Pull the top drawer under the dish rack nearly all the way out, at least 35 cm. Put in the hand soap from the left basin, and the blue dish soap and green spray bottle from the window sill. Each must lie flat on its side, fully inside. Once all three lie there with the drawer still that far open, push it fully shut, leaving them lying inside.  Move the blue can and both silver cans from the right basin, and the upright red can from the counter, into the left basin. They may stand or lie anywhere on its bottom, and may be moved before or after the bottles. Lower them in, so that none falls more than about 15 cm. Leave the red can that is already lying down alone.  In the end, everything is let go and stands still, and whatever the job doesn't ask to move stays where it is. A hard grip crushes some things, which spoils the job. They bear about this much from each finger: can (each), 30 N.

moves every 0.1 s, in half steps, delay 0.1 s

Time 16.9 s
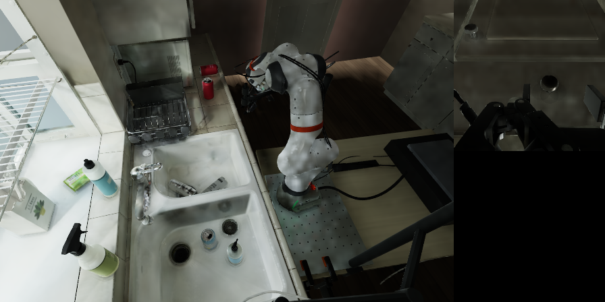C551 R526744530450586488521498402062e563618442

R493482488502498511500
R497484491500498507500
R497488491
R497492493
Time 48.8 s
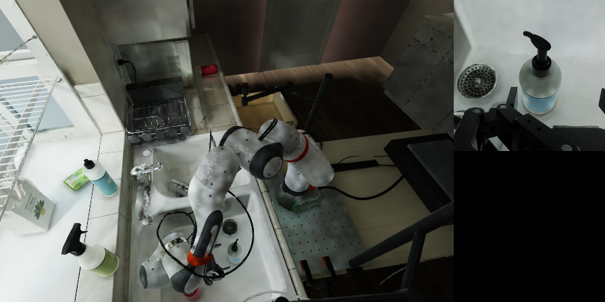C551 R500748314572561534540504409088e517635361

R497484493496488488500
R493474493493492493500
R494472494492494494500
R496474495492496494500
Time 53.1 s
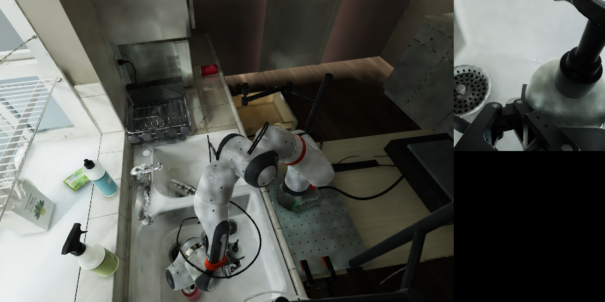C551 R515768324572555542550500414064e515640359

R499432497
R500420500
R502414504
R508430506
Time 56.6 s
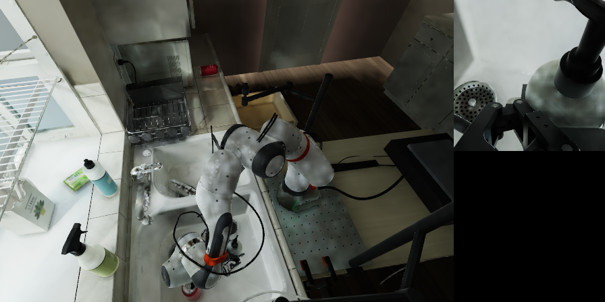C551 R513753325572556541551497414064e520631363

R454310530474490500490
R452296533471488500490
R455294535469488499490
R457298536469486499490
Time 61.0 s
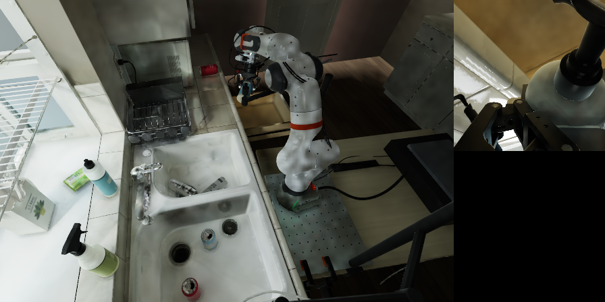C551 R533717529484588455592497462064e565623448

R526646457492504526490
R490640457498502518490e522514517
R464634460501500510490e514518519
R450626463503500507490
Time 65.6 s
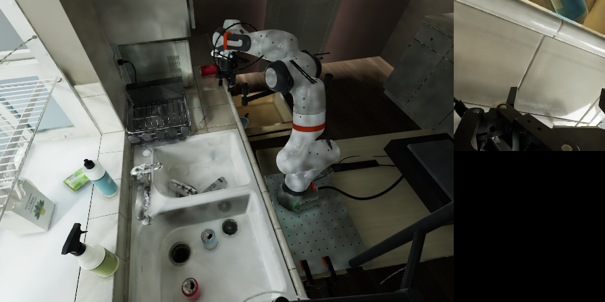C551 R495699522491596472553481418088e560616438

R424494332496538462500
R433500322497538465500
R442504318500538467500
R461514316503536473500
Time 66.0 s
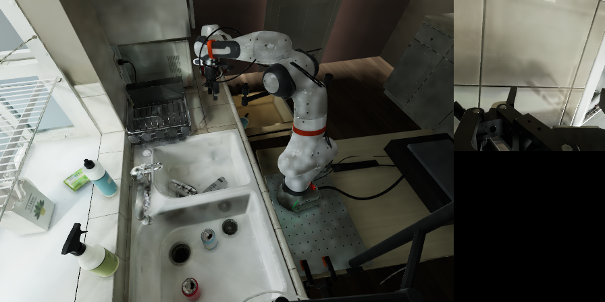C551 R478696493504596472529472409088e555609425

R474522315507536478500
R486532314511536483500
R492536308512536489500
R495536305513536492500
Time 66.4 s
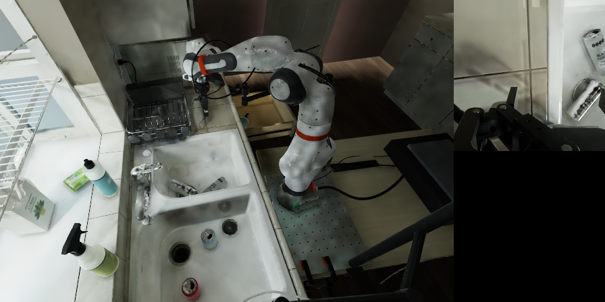C551 R473699469511596474512473404088e556604413

R494534302512538493500
R494532302511538495500
R493532304511538495500
R488532308509538497500
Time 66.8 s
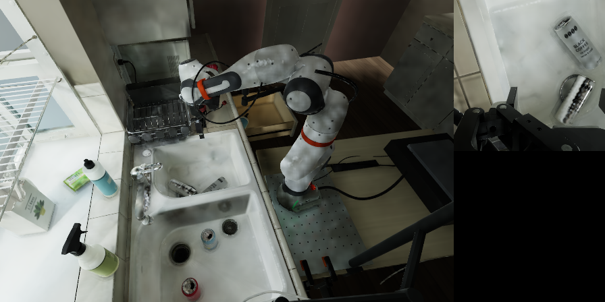C551 R472705439513597480494480402088e562599398

R484532310509538497500
R471540330510536499500
R459550348509536504500
R433576394508534510500
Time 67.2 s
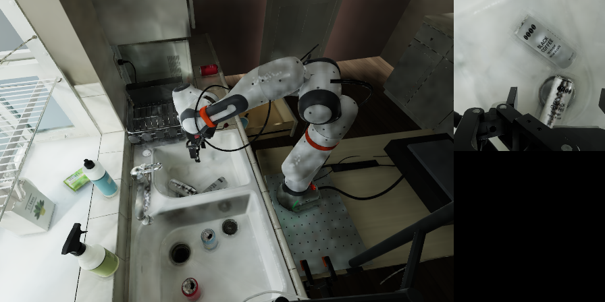C551 R469713408514598487474490404088e565598389

R412600430505532515500
R391628469502528518500
R373648493501524520500
R370652501497522519500e351564603
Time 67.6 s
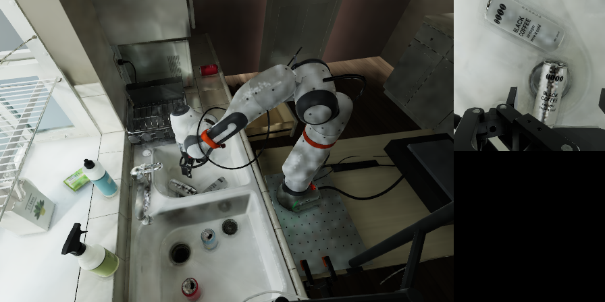C551 R460726402504600493463495407088e559600391

R373648500495520518500e349576587
R392616501497516512500
R412586502500512507500
R437550501499508504500
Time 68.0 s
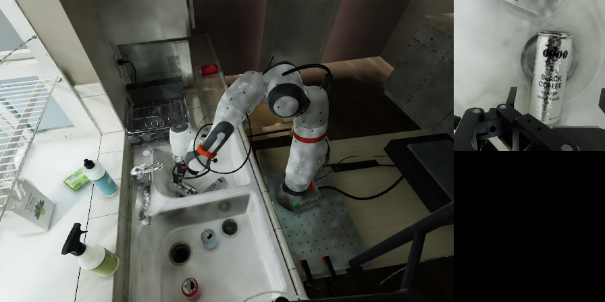C551 R446747402493600493455491411088e543607402

R453526502
R466512504
R472508506
R476508503
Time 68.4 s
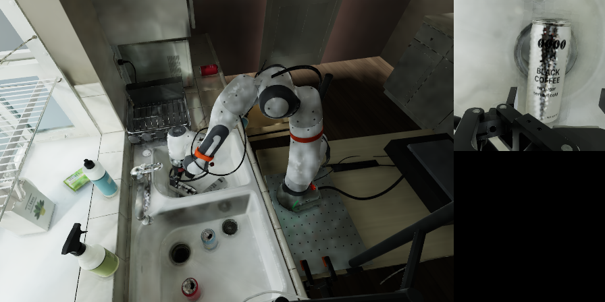C551 R443749402491599493454490412088e538610404

R478510505
R482512502
R487512501
R494508501
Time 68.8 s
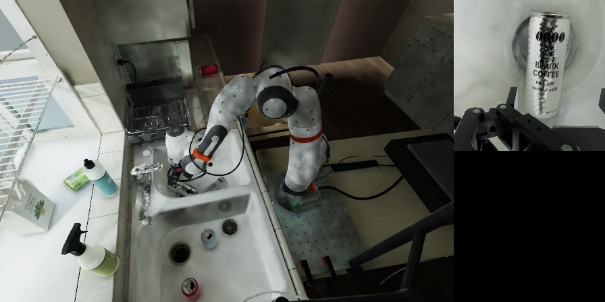C551 R440749402491599494453490412088e537611404

hold
hold
R504496501
R506496499
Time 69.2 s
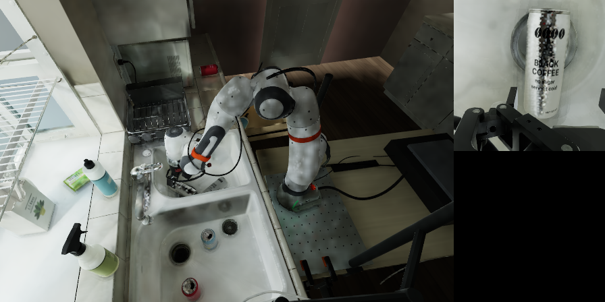C551 R439751402491599493453490412088e536612405

R506496499
R506496499
R504496501
R504494501
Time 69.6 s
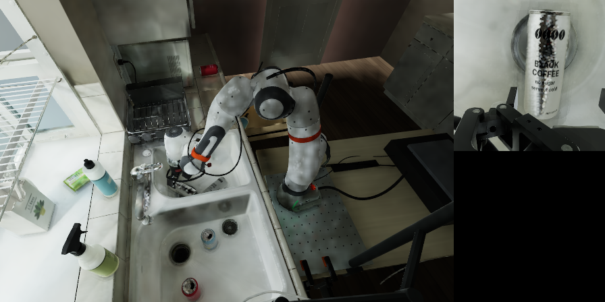C551 R439751402492599493453490412088e536612405

R503494499
R503494499
R503496499
R503496499
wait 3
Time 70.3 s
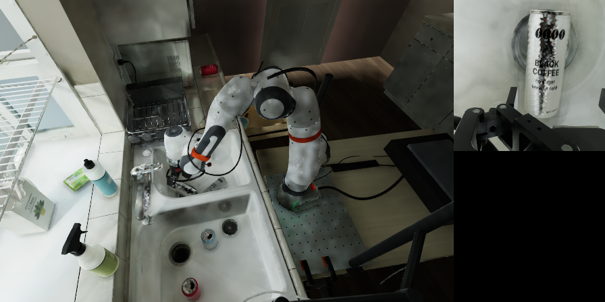C551 R439750402492599493453490412088e536612405

hold
R504502498
R499524502
R493544503498504499500
R485580505
R477610506499506502500
R469622503498506503500
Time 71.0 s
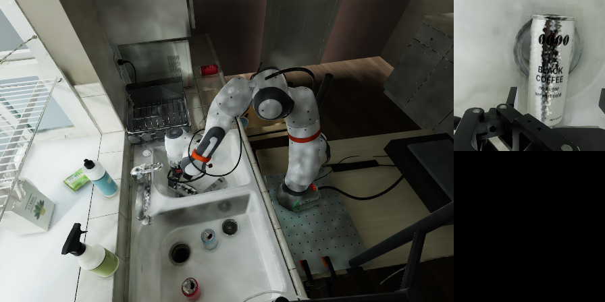C551 R441756403494600494452492413088e533614406

R465622499
R465600499
R464578500
R467550502
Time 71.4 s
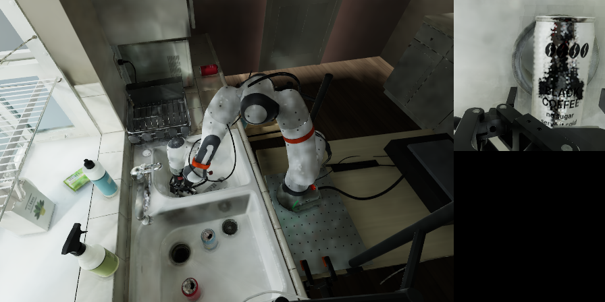C551 R440770402494600493450491414088e525621408

R471532505
R474520507501500506464
R477518506501500506464
R480518506501500506467
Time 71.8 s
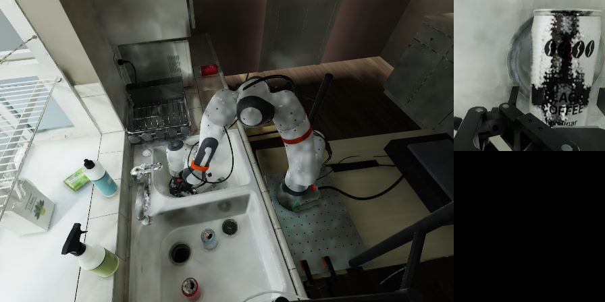C551 R439771402494600493450491414079e523623408

R481518504501500506477
R485504505501500503487
R489488502
R494464501
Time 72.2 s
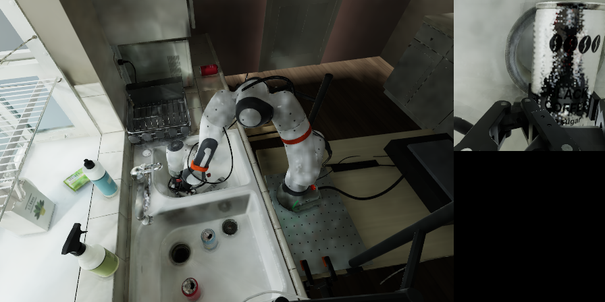C551 R437772402492599493450490414052e522624408

R499442502
R504432501
R510426499
R516442498
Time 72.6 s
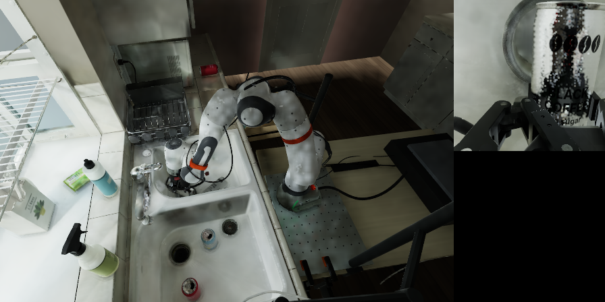C551 R435767403490599494451490414052e524623408

R518458498
R520474494
R523482494496502495500
R524486492496502495500
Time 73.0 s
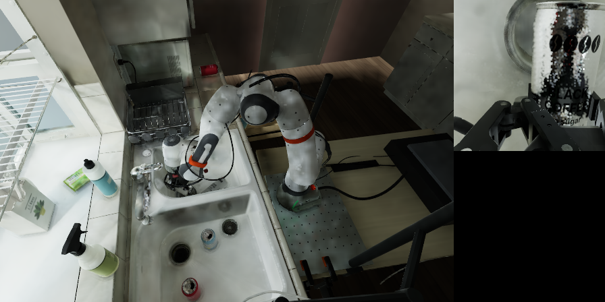C551 R434763403490599495451491413052e526620407

R524486492496502495500
R520486494
R516486498
R510490499
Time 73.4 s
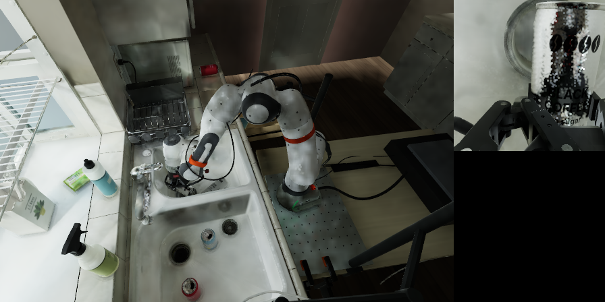C551 R436762402492599494449491414052e527619407

R506496502
hold
R499504502
R496504499
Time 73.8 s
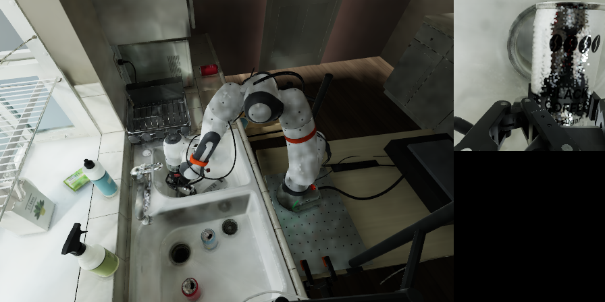C551 R437761403492600494450491414052e528618407

R496504499
R496504499
R496504499
R496504499
R496504499
R496504499
R496504499
R496504499
R496504499
R496502499
R493502500
R493502500
R493500500
R496500499
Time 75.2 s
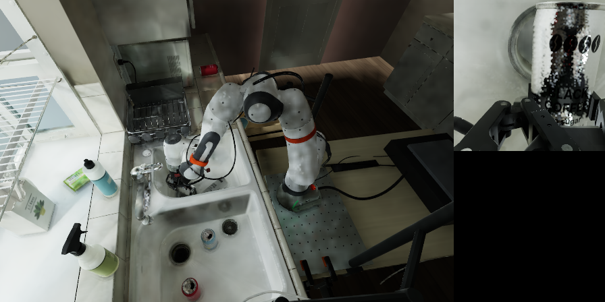C551 R437761403493600494450491414052e528618407

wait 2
R504486501
R510472499502498501500
R529432500503496502500
R545394501504494501500
R573350502508492498500
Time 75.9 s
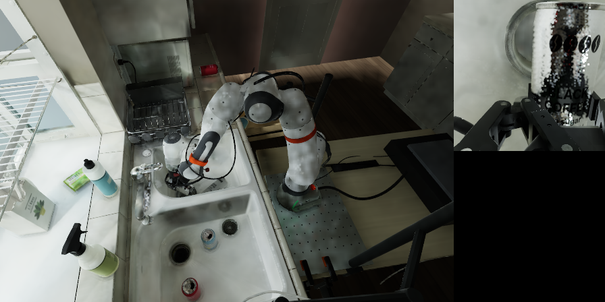C551 R436758402491599493451490413052e530616406

R598322507512490496500
R612310504514488497500
R621310501515488495500
R616338473512484496500
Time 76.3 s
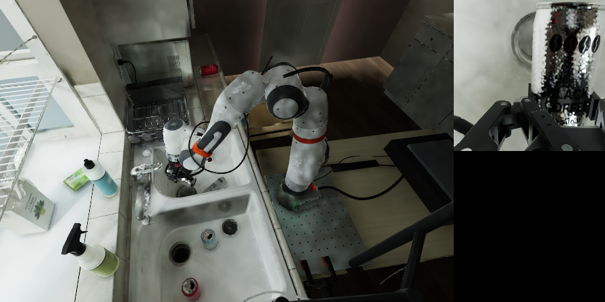C551 R442735401491599495456491411052e546605399

R605366450511480495500
R587414404508474496500
R570448371503470495500
R557476344500466493500
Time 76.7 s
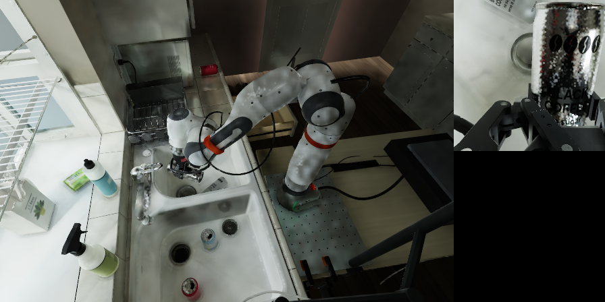C551 R452715391492600497466494406052e564598387

R548490333498464492500
R542496331498462492500
R535496331497462493500
R527506338497462493500
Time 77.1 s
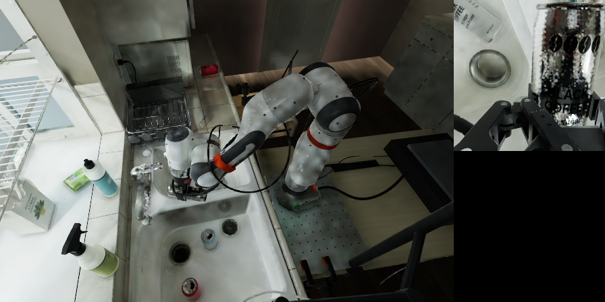C551 R458714359495600494488493401052e568598381

R521520344496464492500
R521560363496466492500
R519594381496468495500
R516630400498470499500
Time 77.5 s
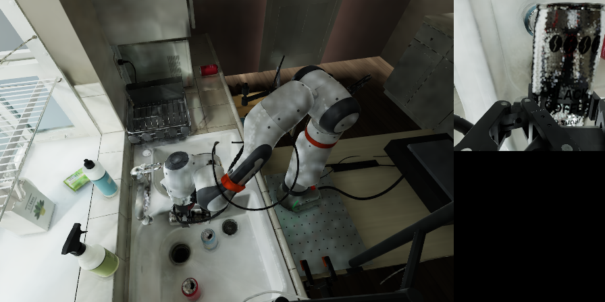C551 R462717337498600491505491401052e563599380

R514654409500470500500
R520670412500472500500
R523676410499474502500e356572489
R521672418499478502500e365582473
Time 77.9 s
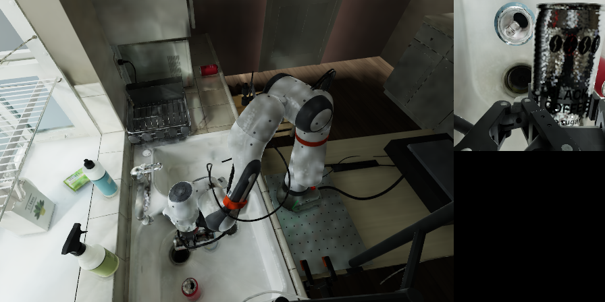C551 R466741321500599490525490404052e544606381

R516668429501480503500
R505656448501488503500
R496648466501492503500
R489632483
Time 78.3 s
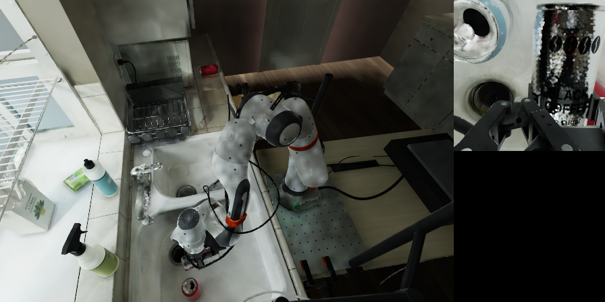C551 R470763312501599489533489406052e528617377

R486618493
R485594497
R488574497
R489550498
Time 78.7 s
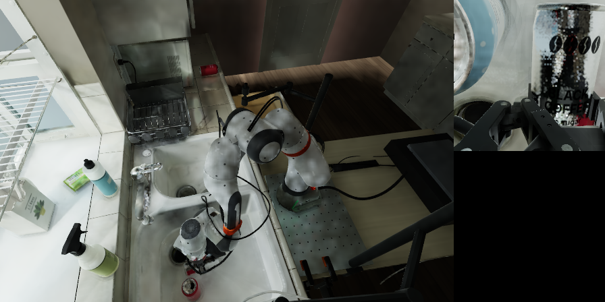C551 R470782311502599488535488407052e518628372

R491532499502502504500
R493516500504502505500
R494506501504502505500
R496502502
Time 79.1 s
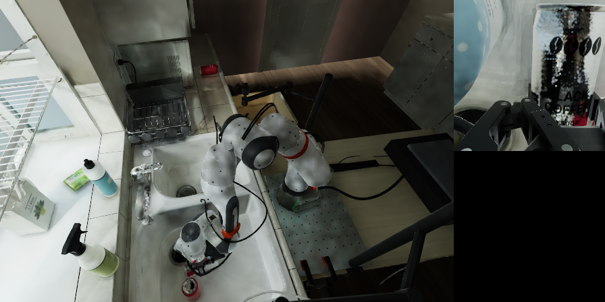C551 R469786310502599488535488407052e516632371

R498502503
R499502504
R499502504
R501502506
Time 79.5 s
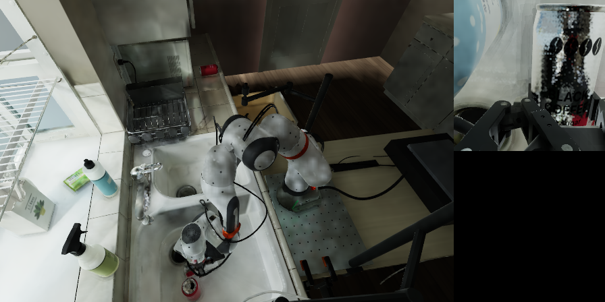C551 R469786310500599489535490407052e516632370

R501502506
R501502506
R501502506500502500528
R501502506500502500528
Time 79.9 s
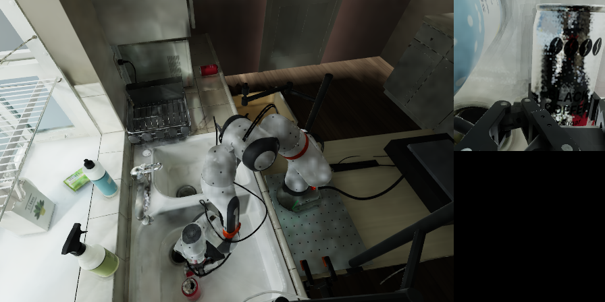C551 R469786310500599489535490407053e516632370

R501490506500502500526
R502478504500500500516
R503444507500498500507
R501410510
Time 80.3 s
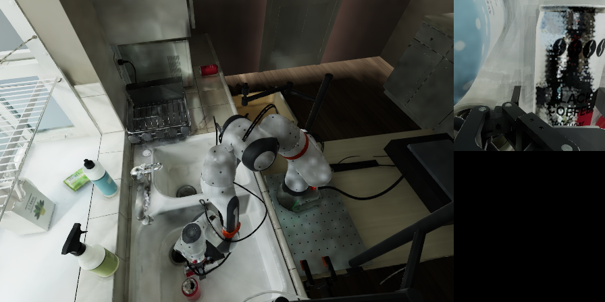C551 R468786311500599489534490406080e516632370

R499362523502494504500
R501328542505488503500
R505302558508482506500
R508288568510478507500
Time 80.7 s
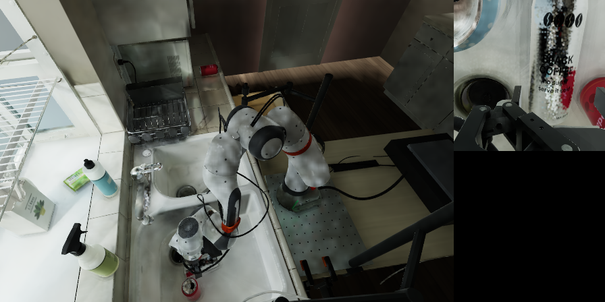C551 R464770310497599488536490407080e522623375

R513286575511474509500
R516288578511472509500
R514294581508472510500
R507302584507472512500
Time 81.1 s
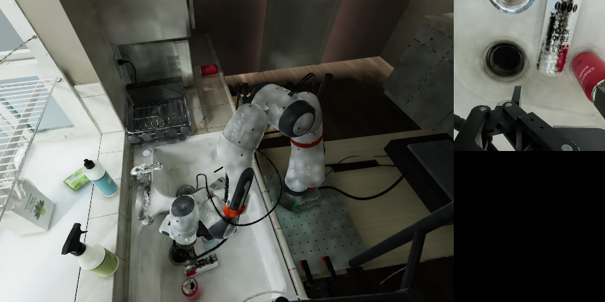C551 R459735318492599488547493412080e544606382

R490316592496470514500
R474328598487468516500
R454344606475466517500
R439354611467464517500
